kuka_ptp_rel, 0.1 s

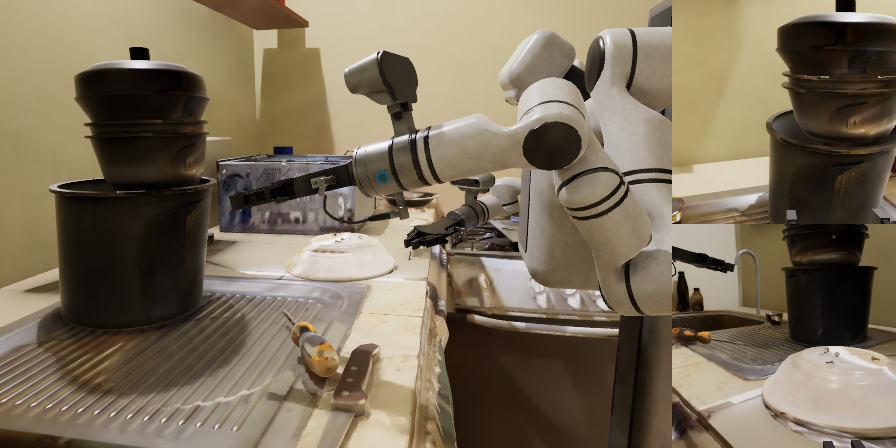R joints -32 102 -94 -101 -60 -62 77, 272 -145 27, 63 75 -20, 77 -64 3, 16. L joints -1 -108 43 121 107 75 -152, 430 327 182, 94 -25 -25, -25 -97 1, 62. Camera 213 907 262, 20 -96 -18, -98 -20 -1

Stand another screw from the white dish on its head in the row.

R: PTP_REL {A1 1.78, A2 -4.02, A3 0.39, A4 -4.11, A5 -2.70, A6 2.14, A7 5.47}
R: GRIP(15.8)
